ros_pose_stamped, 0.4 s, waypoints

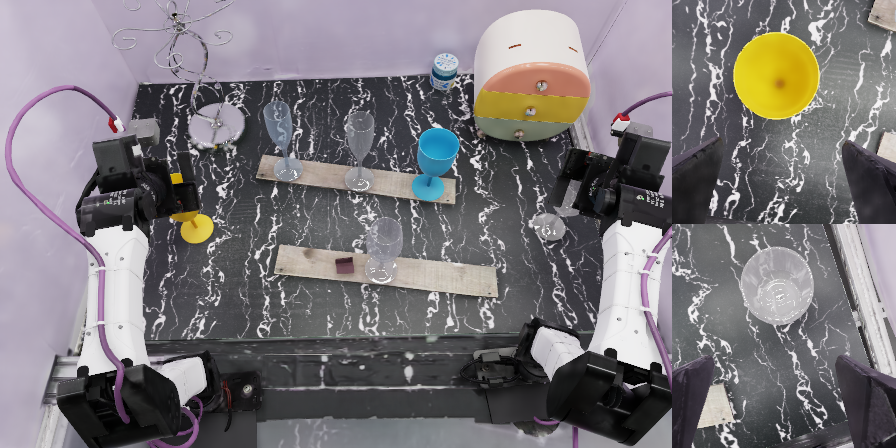R 240 -411 206, 64 -28 -72, -40 -92 0, 90. L 308 337 220, 70 6 -71, 9 -100 1, 90. Camera -174 47 962, 47 -1 -88, -8 -100 -3
right_pose: {position: {x: 0.2399, y: -0.4108, z: 0.2060}, orientation: {x: 0.907, y: -0.190, z: 0.367, w: 0.079}}
right_gripper: {position: 0.0903}
left_pose: {position: {x: 0.3083, y: 0.3372, z: 0.2198}, orientation: {x: -0.924, y: -0.043, z: -0.379, w: 0.014}}
left_gripper: {position: 0.0905}

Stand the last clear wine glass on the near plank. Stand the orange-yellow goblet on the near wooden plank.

right_pose: {position: {x: 0.2933, y: -0.4381, z: 0.1259}, orientation: {x: 0.906, y: -0.193, z: 0.368, w: 0.081}}
right_gripper: {position: 0.0909}
left_pose: {position: {x: 0.3637, y: 0.3485, z: 0.1345}, orientation: {x: -0.927, y: -0.052, z: -0.370, w: 0.022}}
left_gripper: {position: 0.0910}
